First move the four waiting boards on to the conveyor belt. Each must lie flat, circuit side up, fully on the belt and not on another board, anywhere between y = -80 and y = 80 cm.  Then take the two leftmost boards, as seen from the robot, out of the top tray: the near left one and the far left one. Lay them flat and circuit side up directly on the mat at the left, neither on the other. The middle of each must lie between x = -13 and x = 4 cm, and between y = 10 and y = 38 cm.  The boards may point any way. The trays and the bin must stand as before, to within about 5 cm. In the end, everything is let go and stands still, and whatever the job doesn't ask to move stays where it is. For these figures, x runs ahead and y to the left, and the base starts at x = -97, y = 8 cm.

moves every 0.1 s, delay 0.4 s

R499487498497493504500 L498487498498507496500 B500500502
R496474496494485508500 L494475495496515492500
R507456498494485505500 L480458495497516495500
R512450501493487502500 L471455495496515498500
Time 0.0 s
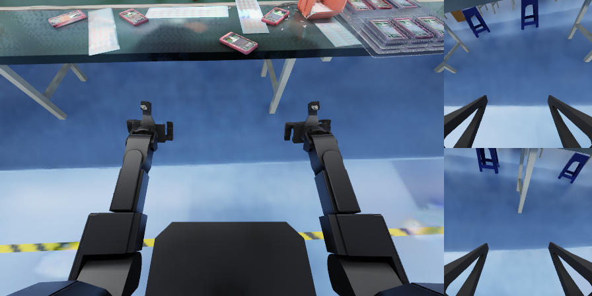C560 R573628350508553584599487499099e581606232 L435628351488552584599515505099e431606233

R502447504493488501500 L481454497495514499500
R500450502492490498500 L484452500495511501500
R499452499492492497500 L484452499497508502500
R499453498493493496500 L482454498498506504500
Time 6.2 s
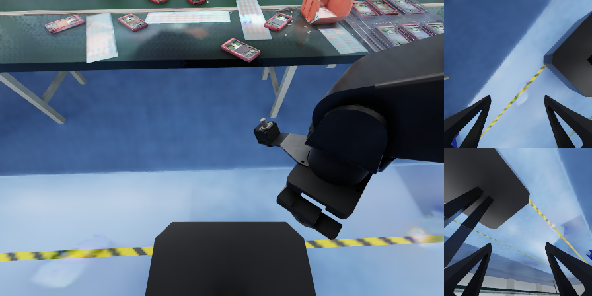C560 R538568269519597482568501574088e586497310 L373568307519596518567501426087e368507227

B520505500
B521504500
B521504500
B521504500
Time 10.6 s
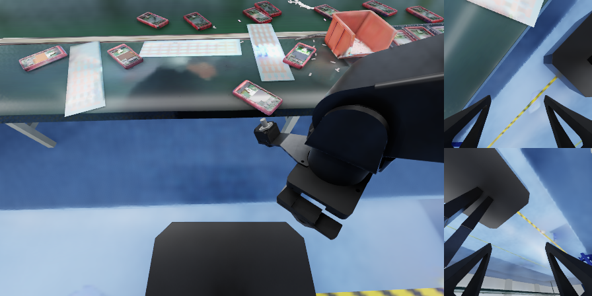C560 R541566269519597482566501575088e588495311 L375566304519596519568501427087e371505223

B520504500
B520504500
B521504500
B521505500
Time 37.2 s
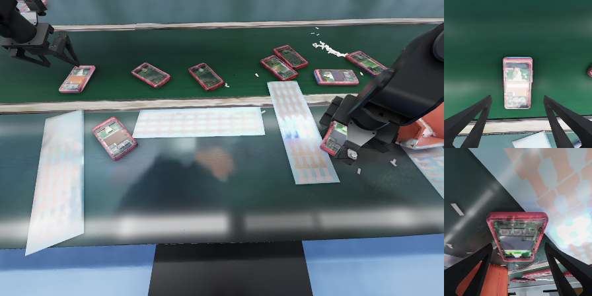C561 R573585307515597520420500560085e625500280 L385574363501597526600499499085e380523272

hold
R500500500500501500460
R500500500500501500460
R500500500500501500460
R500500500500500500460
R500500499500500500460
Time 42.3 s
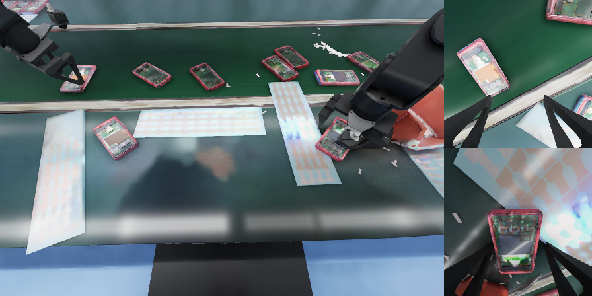C561 R570587306500600501426499567086e627505278 L397574348509598519587501450085e375519263

hold
hold
R500499500500500500460 L500499500499501499500
R500499500500500500460
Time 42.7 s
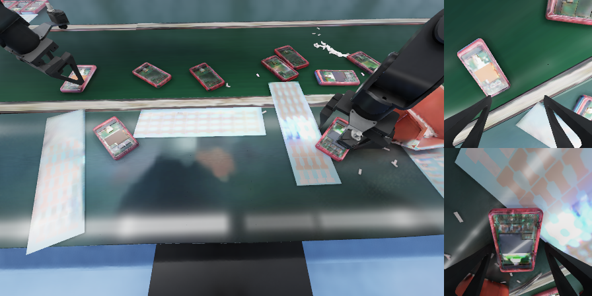C561 R571586306500600501427499568086e627505278 L397574348509598519587501450085e375519263

R500492500500500500460 L510499498499503499500
R500485500500500500460 L518499494499506500500
R497476502499504500460e494473500 L525498491499514500500e502491503
R495474504499507500460e490467502 L529499489498520500500e503489506
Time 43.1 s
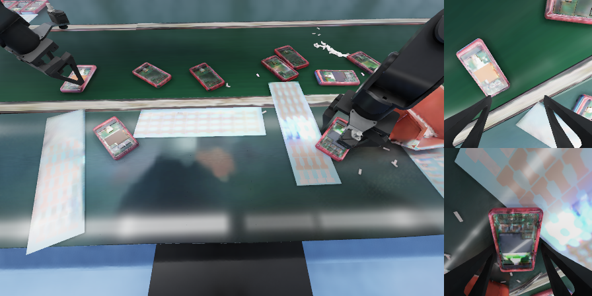C561 R571586306500600502427499568068e627504277 L398574348510598518586501449085e375519263

R490479517501512498490 L524496491498521502500
R479486526500517499490 L523496492499521501500
R478493530499518498490 L524498492499521501500
R480495531500519498490 L526497493499521502500
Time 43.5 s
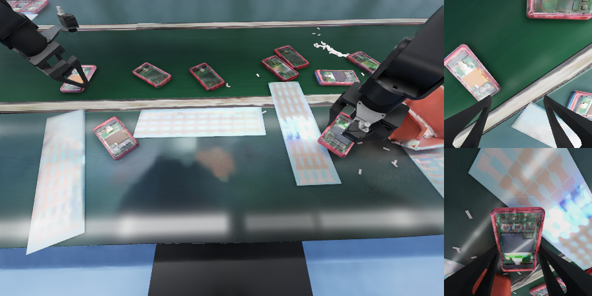C561 R570580306499600501429499571062e626499277 L403574345512598515579500439085e375518264

R481498529500520498490e479501520 L526496493499522502500e507488513
R481499528500519499490e482507519 L525496492499522502500e508485513
R476502527499519502490 L521496491499521503500
R477506524498519500490 L523497490500522502500
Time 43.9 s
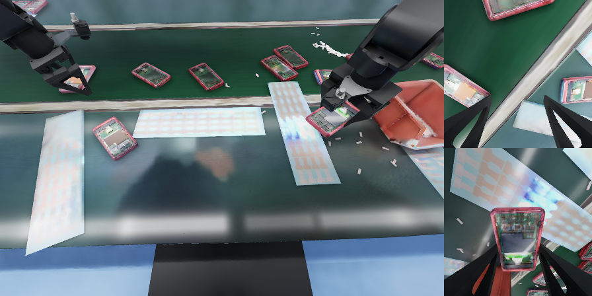C561 R563574315499600501448498586062e619489282 L410574341513599509560500420085e376515265

R478507524498519499490e480512520 L522498488500522502500
R479506522498519499490e484517518 L521497489500522502500
R476507522498520502490 L519497488500522503500e507485510
R475504522499519501490 L519497488501522503500e508483510
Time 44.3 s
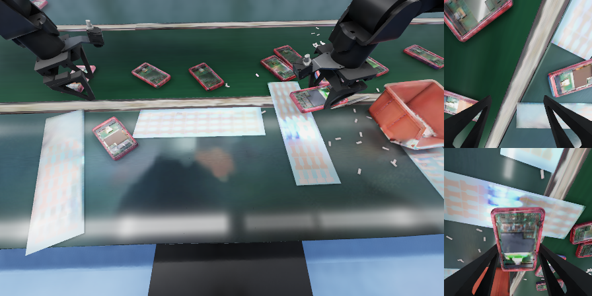C561 R557571324499600503472497596062e613488287 L416573337512599505539500408085e377512268

R475504523499518500490 L516495485501523504500
R476506521498518500490 L516497484500523503500
R475507522498519501490 L515499483500522502500
R475505521498519501490 L514498484501522502500
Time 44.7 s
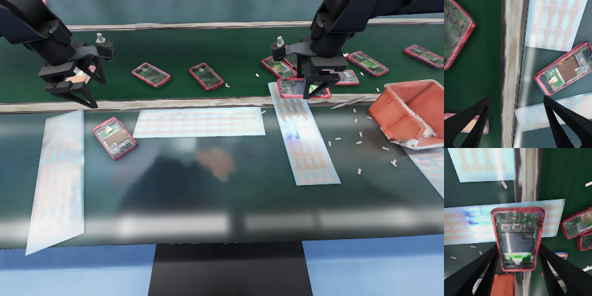C561 R550572335501600502504498600062e606491294 L423574331510599500508499400085e379510271

R475505522498519501490 L513497482501522502500e502496502
R475505522499519501490 L512496481502522502500e501496501
R474506522499519500490 L511496480502522502500
R474506520498519501490 L510497479502522502500
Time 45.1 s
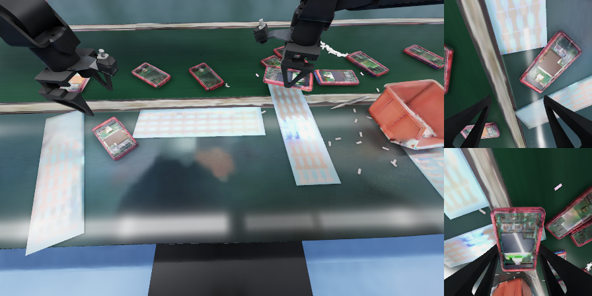C561 R543572343501600502528498596062e599492299 L426573325506600498483499402085e380508272

R473506521498519501490 L510499479502522501500
R474507522498519501490 L510505475500522501500
R473508523498519501490 L509512476500517501500
R472509523498519501490 L507513478501514501500
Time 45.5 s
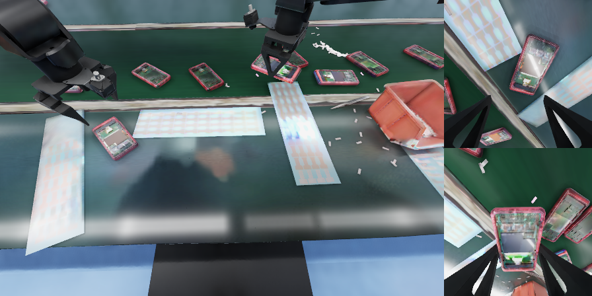C561 R535571354502600502557497582062e588493304 L430573317502600499452500412085e380508271

R472511523499520501490 L502510487501508501500
R472513524499520502490 L501504489498503499500
R474519520498518502490 L499500497
R478522516498516501490e460518506 L497500499e500492498
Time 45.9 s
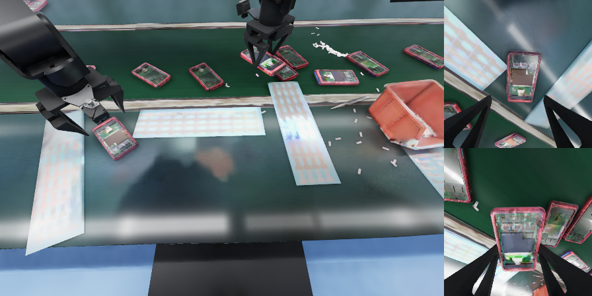C561 R528572363502600501577498563062e577496308 L433575310500600501431501428085e379509271

R483522511498513501490e466517504 L497500498e500490498
R491515507499507499490 L496497498
R495517501498505501490 L498498499
R496519498498505501490
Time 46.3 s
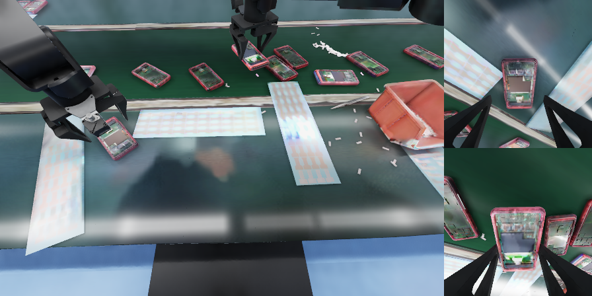C561 R519575372501600501591499541062e564500311 L434577307501600500428501431085e379510270

R494521496498504501490
R491520495498502501490 Le502486501
R490517495498502501490 Le503484501
R491517496498502500490 L499497500
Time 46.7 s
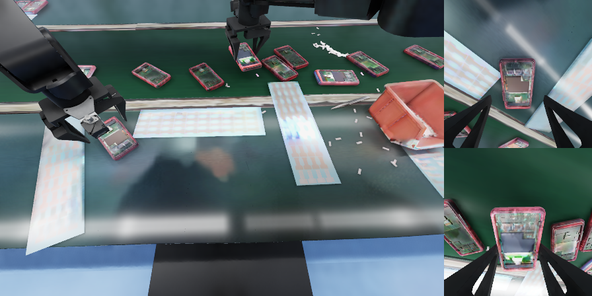C561 R518578376501600501595499531062e557504312 L434577306500600500427500431085e379508270

R491517496497502501490 L502501499
R492517496498502501490 L502501500
R493514495 L501502499e503490502
R493510494 Le503490502
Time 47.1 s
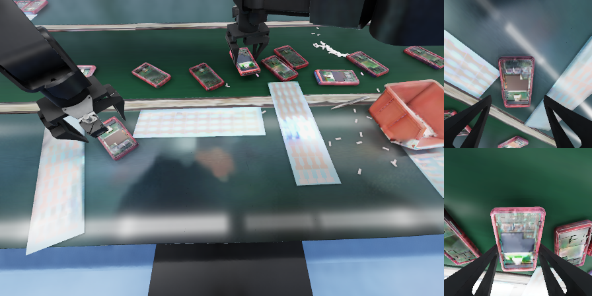C561 R518582376501600502596499527062e556506313 L433577307499600501427500431085e379505270

R493509494 L499497502
R493509494 L502497502
R493509494 L502499501
R493509494 L501499501
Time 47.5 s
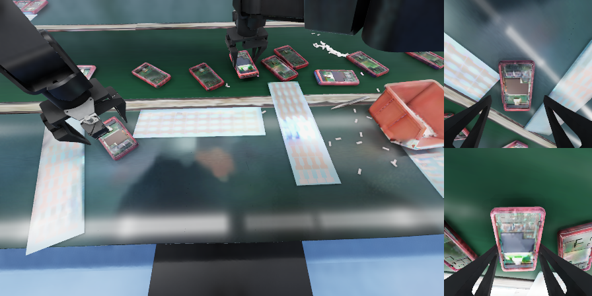C561 R517584376501600502597499525062e555508313 L433578306500600499428500431085e380504270

R493508495
R495504497
R498501500
hold
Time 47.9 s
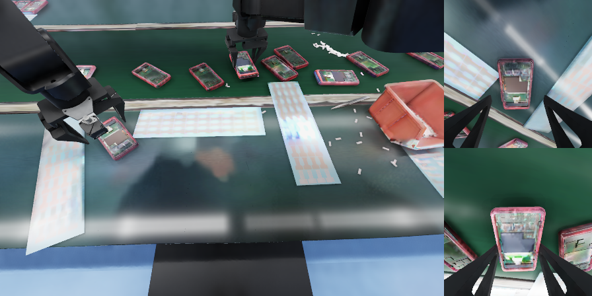C561 R517585376501600501597499525062e555508313 L433577306500600500428500431085e380503270

hold
hold
hold
hold
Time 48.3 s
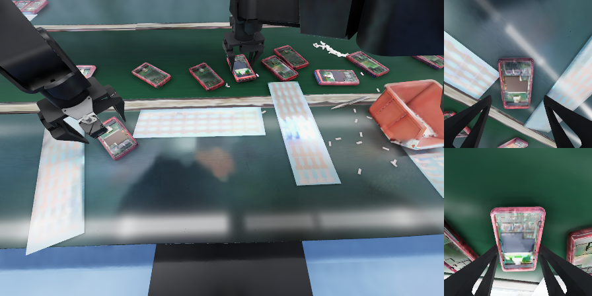C561 R515587375500600500597500525062e554510313 L433577306500600500428500431085e380502270

R500500499499500500526
R500499499499500500526
R499499500500500500524
R499500500500500500506
hold
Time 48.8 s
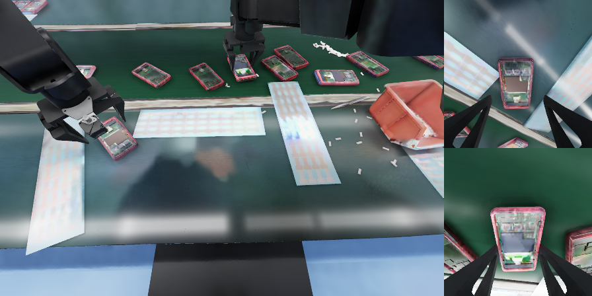C561 R516587375500600500597500525062e554510313 L433577306500600500428500431085e380502270

hold
hold
R500492500 L500506501
R500484500 L499512502
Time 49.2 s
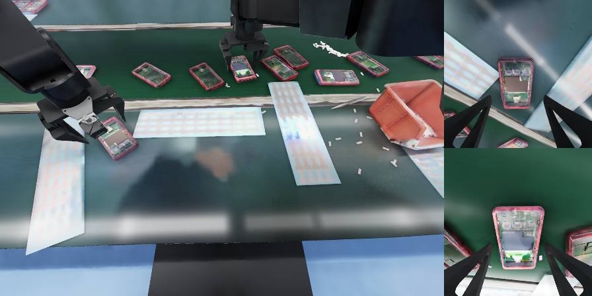C561 R516587375500600500597500525086e553510313 L433577306500600500428500431085e380502270

R500477501 L500516500
R500473502 L501518498e503501505
R501471504 L501514499e504495505
R501477503 L499508497
R502483502 L503504500
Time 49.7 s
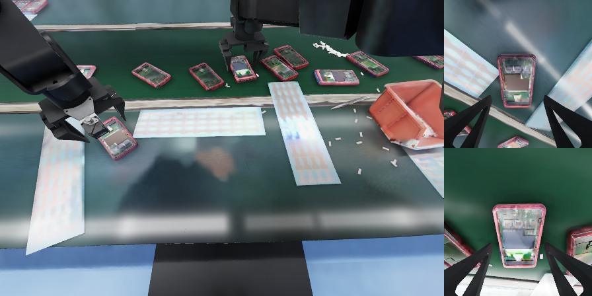C561 R515586374500600498597500525086e553509313 L432579307499600502427500431085e380503270

R503484502 L503504501
R504482504 L503505500
R504480504 L503506499e506491507
R505481504 L503506499e507490507
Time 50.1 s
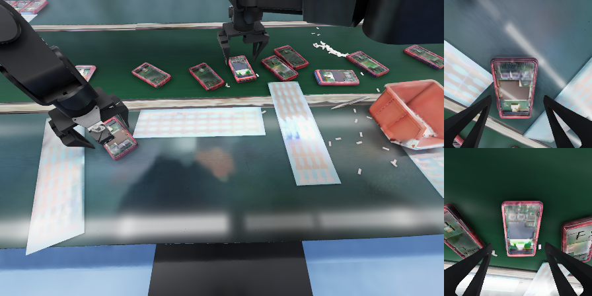C561 R514580374501600498597500526086e553505313 L432584307500600501428500430085e380503271

R505482504 L500503499
R505485504 L503501501
R505487503 L503501500
R505488503 L503501499
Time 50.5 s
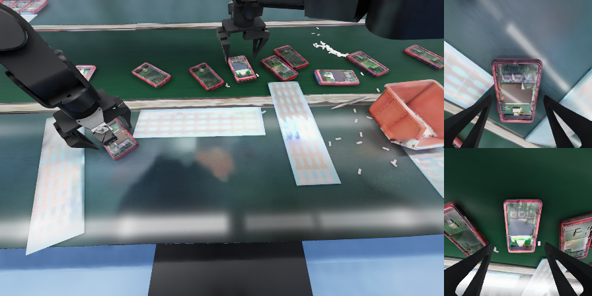C561 R514578374501600498597499526086e553504312 L432586307501600500429501430085e381502272

R505488504 L503501499
R505489504 L503501499
R505489504 L503501499
R504491503 L502501499
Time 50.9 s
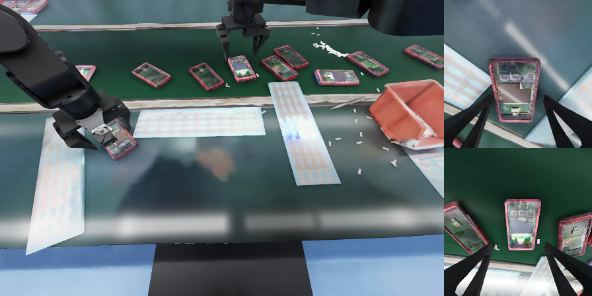C561 R514577374501600498597499526086e553503312 L432586307500600501428500430085e381501272

R502495501
hold
hold
hold
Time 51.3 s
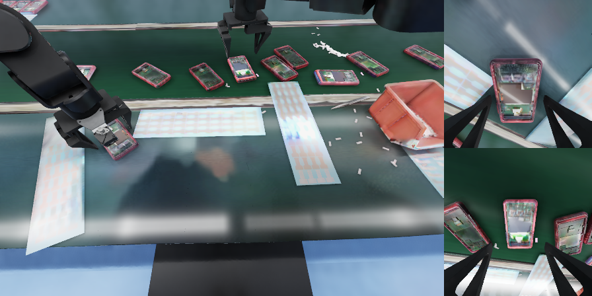C561 R515574375501600499597500525086e554502312 L432586308500600501428500431085e382501273

hold
L500500500500499500460
L500500500500499500460
L499500500500500500460
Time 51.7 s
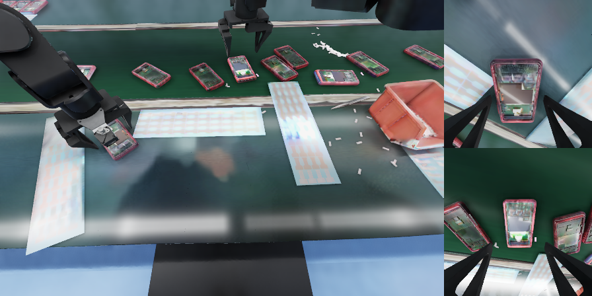C561 R515574375500600499597500525086e555501312 L432586308500600501428500431085e382501273

L499500500500500500460
L499500501500500500460
L499500500500500500460
R501488498 L499493501
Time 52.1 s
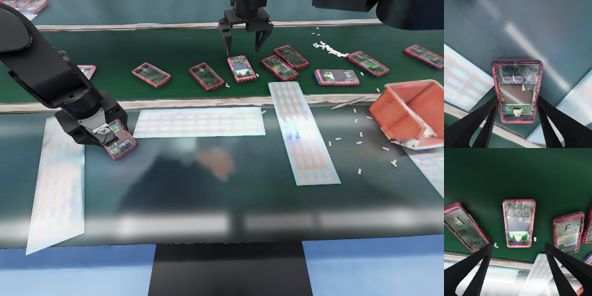C561 R515574375500600499597500525086e555501312 L433586307500600501428501431062e382501273

R503477497 L499485500
R511473490 L499477502500496500490
R518478482 L499470508502493500490e503474494
R523488473500500499500 L493475515503487501490e505474496
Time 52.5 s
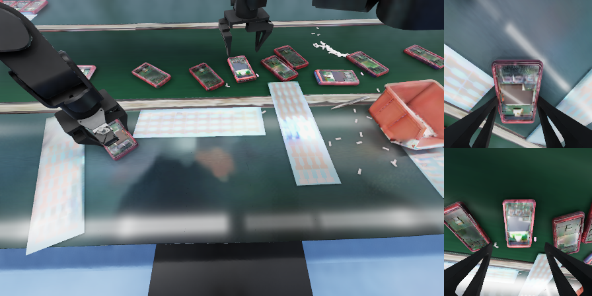C561 R515573374500600499597500525086e556500312 L433586307500600500428500431062e382500273

R522494470 L490480521502481501490
R519496467 L487487525501480501490
R520497468 L486490527502479501490
R522498469499499500500 L488492527502479501490
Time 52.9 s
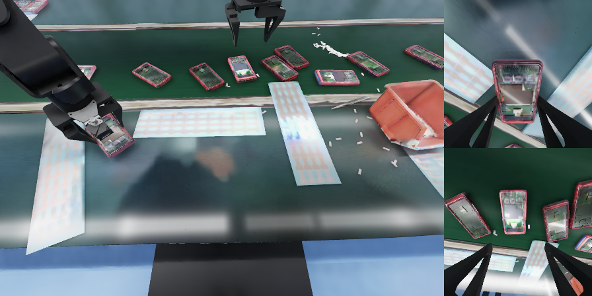C561 R520564371500600499597500523086e562494310 L433580306501600498430499428062e382496272

R523499470 L487493525501480501490e500503502
R522500469 L488494525501480501490e498509502
R522500469 L490498525502478499490
R522500469499499500493e534501485 L488501521501478500490
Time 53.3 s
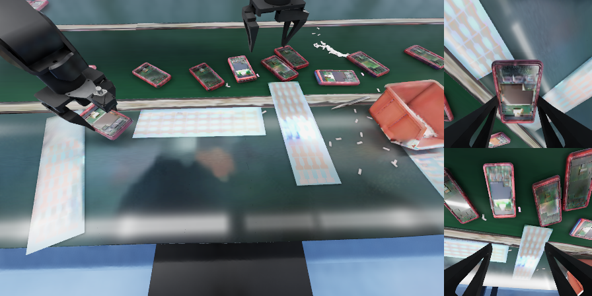C561 R530562359501600499598499522086e579488305 L430575313501600499454499411062e385490272

R523501470499500500493e533503485 L486500520500479500490e498508501
R523502471500499500492 L488498521500480500490e497512501
R524503470 L492499523501479498490
R525501472501499499494 L489500519501479499490
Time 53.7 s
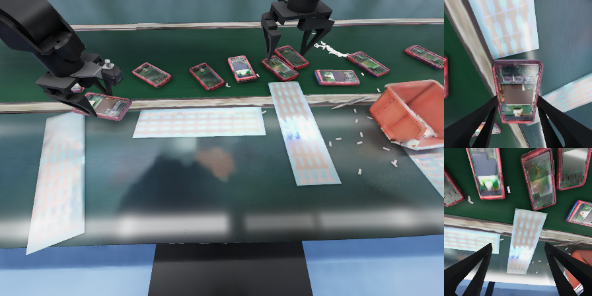C561 R540561348500600499598500521085e592486300 L427574322500600500481500402062e385491274

R526500473501500499495 L489498520501480500490e497510501
R527503472500500499493 L490499519500480500490e497513502
R527502473 L493501520501479498490
R528502474501500498494 L490499519501479499490
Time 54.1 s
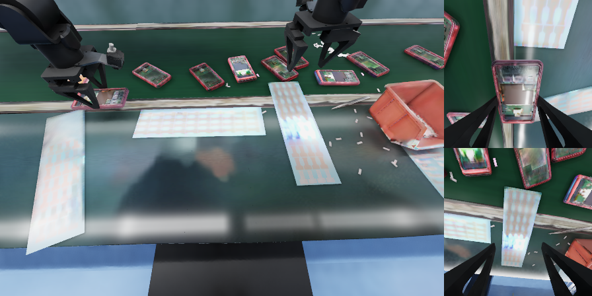C561 R549560337499600498598501520075e604486293 L424574329500600500509500400062e385494275

R528501474 L491497520501480499490
R528501474500500499493 L492498520500481500490
R529501474500500499495 L492500519500480500490
R530501475500500499493 L492501519500480499490
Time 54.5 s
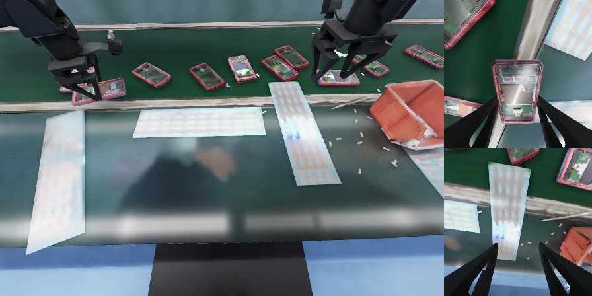C561 R559560326499600498598501519066e615486284 L420574336500600500537500407062e385496276

R529501475 L491501518500481499490
R529501476500501499494 L490501520500480500490
R529501476 L492500520500480500490
R529501476500500499493 L492501520500481500490
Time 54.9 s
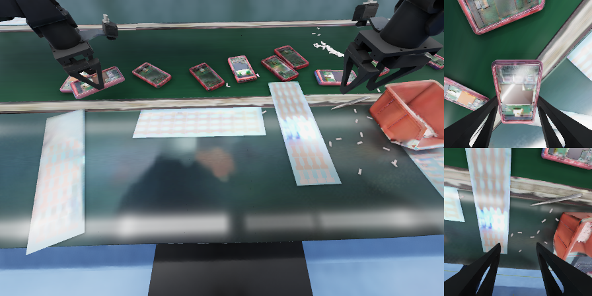C561 R570560317499600499599501517057e625486272 L418573343500600500561500421062e387496278

R530500477500500499495e522516461 L491502519500481499490
R530500477500501500493e522520459 L490504520500480499490
R529501478 L490504520501479500490
R530500480501501500494 L493507521501480500490
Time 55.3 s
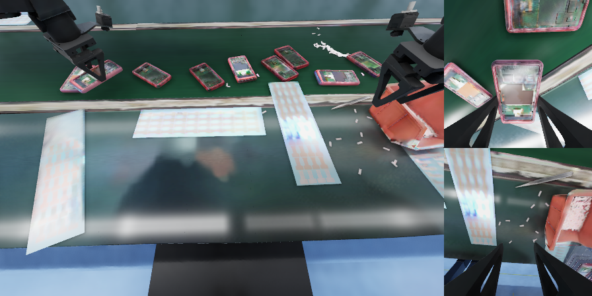C561 R581559307500600499599500516049e634489258 L414573350500600500580500441062e390497281

R530498481 L495509520501481499490
R531500479500502499493 L495514517501480499490
R531512480 L495518513501480499490
R519509489 L497511508500488499490
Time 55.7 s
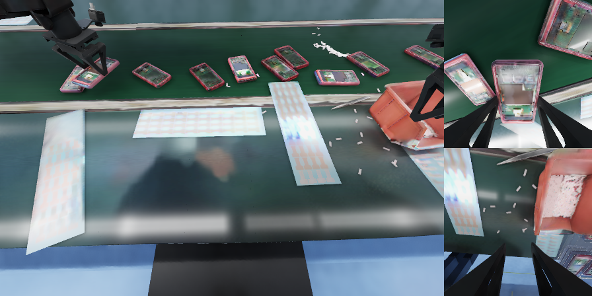C561 R592559299500600498599501516041e642495244 L411575356499600500593501462062e393498285

R508505493497502501500 L499504504500496499490
R502493501 L501496504
R503489502 L501493503
R515502495 L501506503501495498490
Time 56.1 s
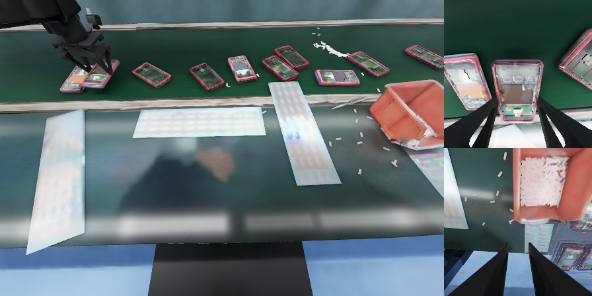C561 R604560291500600501599500514032e646502226 L408581362499600500600501490062e397502290

R515502495 L501507502501495498490
R511500494498504500500 L500504499
R504492498 L499494501
R502490499 L499491503
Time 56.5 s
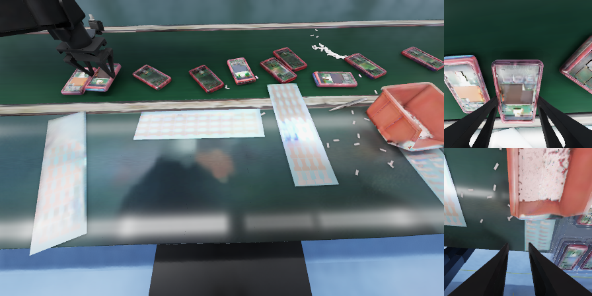C560 R606563290499600499599501513032e647506225 L409585363499600500600501492062e399505292

R515492492 L499505502500495500490
R527494485 L500507502500495500490
R535492477497504501500e496485461 L501501497e500501500
R540485478498502499500e494478460 L499498497
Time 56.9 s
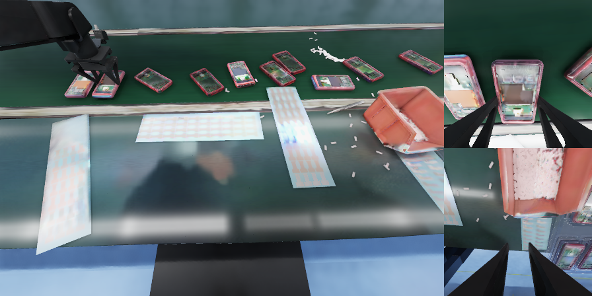C560 R607563288499600501599501513032e646507219 L407589362500600500600500496062e398507292

R548485476499502498500e491478455
R555489472499505498500e490478452 L499502497
R554492474499506498500 L498502497
R545497479499505499500 L498502497
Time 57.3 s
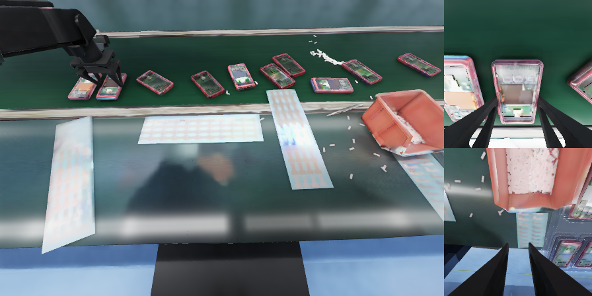C560 R612569286499600500599501514032e647512216 L408596364500600500600500501062e400513294

R536501482498503500500
R536501482498504500500e491479485
R537501480499504500500e490473487 L498499499
R528502484497503498500 L498499499
